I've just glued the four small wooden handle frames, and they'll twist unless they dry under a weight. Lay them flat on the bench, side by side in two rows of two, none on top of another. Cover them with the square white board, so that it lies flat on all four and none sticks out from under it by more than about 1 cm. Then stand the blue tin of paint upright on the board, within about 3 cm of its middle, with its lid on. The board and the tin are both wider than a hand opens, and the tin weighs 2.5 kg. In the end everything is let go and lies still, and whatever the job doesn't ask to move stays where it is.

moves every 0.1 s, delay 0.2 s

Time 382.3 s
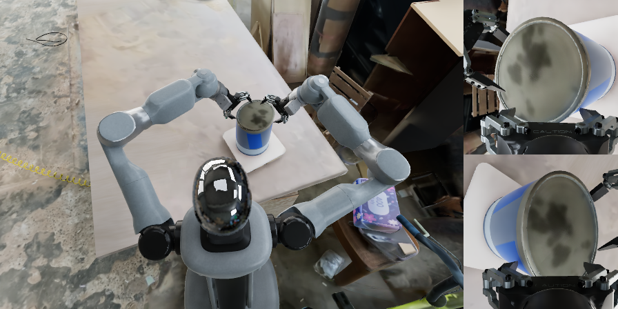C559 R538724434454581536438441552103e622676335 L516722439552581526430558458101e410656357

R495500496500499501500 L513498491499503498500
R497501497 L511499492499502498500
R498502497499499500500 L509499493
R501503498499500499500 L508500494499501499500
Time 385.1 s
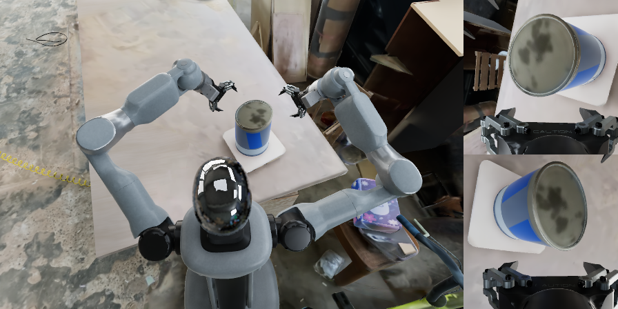C559 R555709432460581543447441561102e626675326 L500707439548581533438558447101e401651348

hold
hold
hold
hold
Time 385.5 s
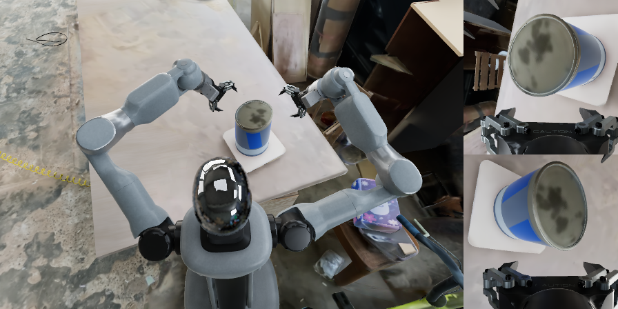C559 R555709432460581543447442561102e626675326 L500707439548581533438558447101e401651348

hold
hold
hold
hold
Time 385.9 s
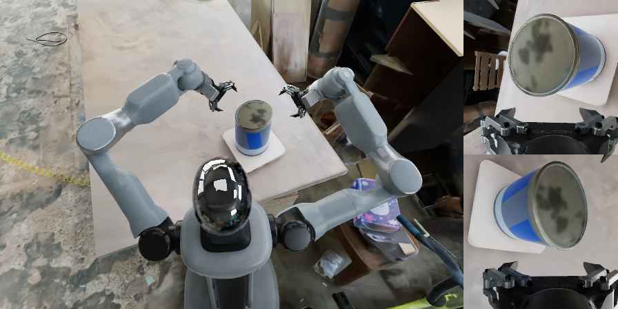C559 R555709432460581543447442561102e626675326 L500707439548581533438558447101e401651348

done
